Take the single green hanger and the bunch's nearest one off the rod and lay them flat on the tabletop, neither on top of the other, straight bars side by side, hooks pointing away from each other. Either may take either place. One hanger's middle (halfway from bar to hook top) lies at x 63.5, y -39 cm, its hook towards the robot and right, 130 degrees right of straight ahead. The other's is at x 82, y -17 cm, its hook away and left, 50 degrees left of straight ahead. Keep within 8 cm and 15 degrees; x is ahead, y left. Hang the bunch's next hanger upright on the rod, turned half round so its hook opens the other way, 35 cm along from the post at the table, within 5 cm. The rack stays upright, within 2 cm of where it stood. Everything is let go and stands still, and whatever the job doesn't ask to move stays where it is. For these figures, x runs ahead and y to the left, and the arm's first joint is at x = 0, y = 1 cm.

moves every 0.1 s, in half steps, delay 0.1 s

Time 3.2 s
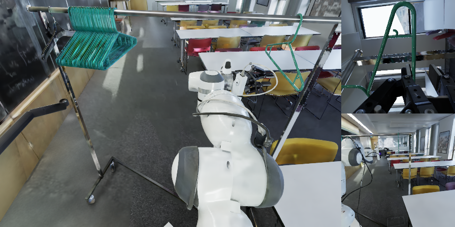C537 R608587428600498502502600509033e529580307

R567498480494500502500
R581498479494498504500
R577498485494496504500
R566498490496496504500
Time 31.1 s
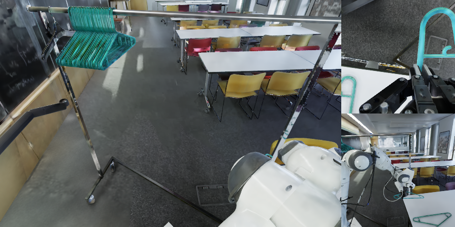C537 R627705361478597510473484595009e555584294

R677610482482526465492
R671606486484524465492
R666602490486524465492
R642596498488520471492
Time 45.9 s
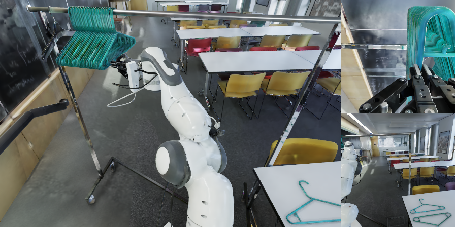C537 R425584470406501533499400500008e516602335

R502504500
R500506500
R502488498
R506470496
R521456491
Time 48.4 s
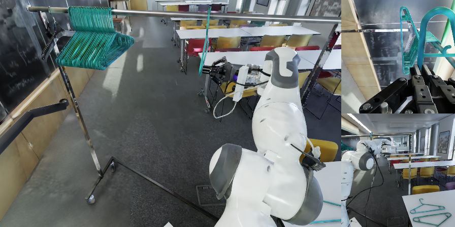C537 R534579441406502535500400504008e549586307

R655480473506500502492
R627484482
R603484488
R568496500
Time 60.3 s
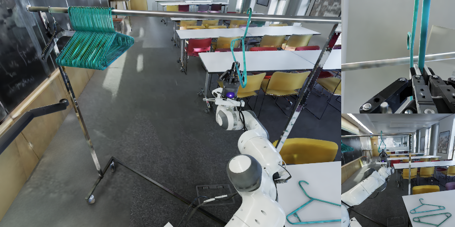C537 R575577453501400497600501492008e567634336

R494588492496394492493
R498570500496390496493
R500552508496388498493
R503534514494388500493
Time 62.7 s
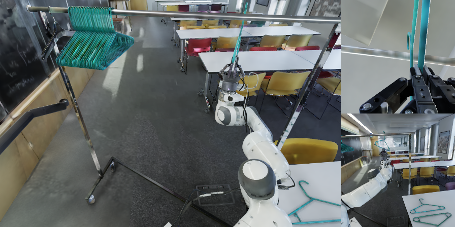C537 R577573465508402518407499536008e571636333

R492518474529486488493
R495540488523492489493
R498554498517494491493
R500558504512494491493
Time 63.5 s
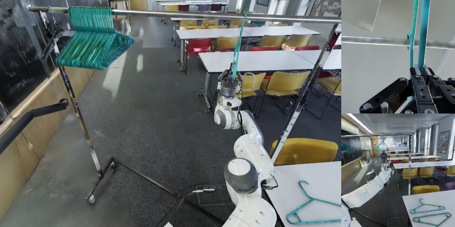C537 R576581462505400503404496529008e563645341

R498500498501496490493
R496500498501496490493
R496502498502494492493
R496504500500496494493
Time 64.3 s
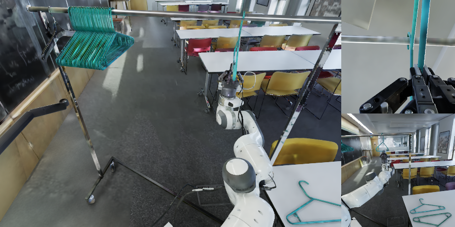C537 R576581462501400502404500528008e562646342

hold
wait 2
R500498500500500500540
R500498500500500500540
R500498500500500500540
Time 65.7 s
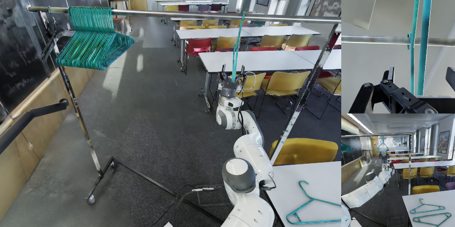C537 R576581462501400502404500528084e562646342

hold
hold
hold
hold
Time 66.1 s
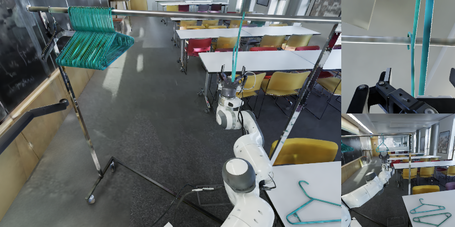C537 R576581462501400502404500528087e562646342

hold
hold
hold
R500522498
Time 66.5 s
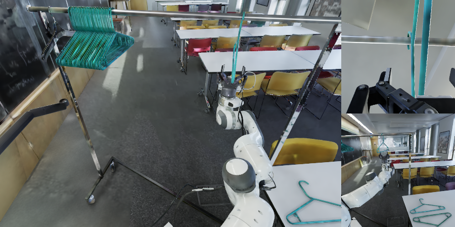C537 R576581462501400502404500528087e562646342

R500546496
R499576490
R497600482
R494614466
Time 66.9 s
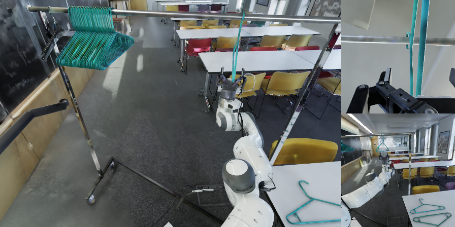C537 R575586462500400502404501527087e563648342

R491618450
R493598446
R493578448
R494544460
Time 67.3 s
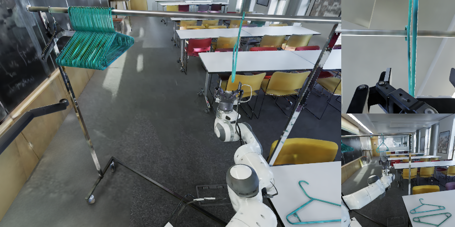C537 R574600459500400502403500526087e566653340

R492520472
R491506481
R491502484
R491500486
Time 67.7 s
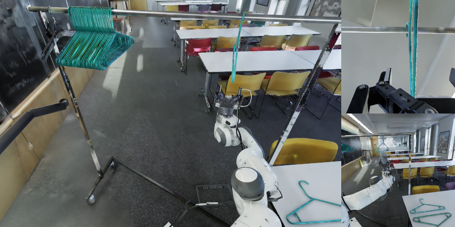C537 R575606456501400502403500525087e570654337

R493500486
R495498488
R494498492
R494498496
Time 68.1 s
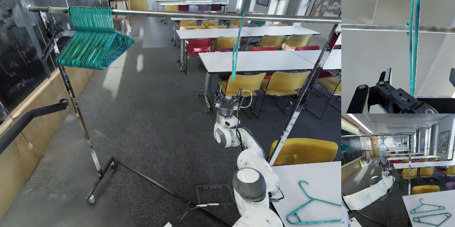C537 R574606454501400502404499528087e571654336

R492498500
R494500502
R496500502
hold
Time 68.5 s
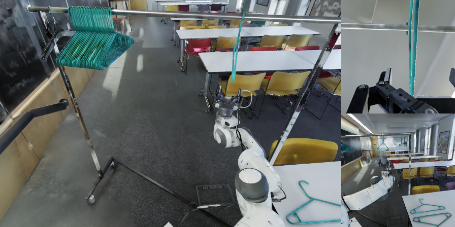C537 R574606454501400502404500528087e572653335

hold
hold
hold
hold
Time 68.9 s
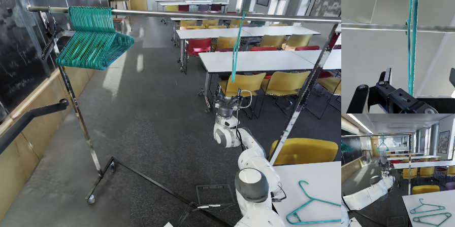C537 R573606454501400502404500528087e572653335

hold
hold
hold
hold
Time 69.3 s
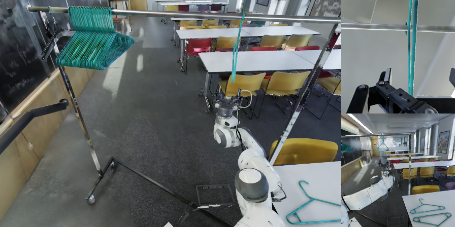C537 R573606454500400502404500528087e572653335

hold
hold
hold
hold
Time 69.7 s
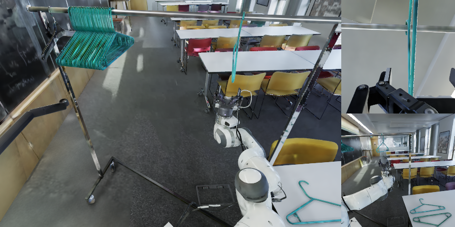C537 R573606454500400502404500528087e572653335

done
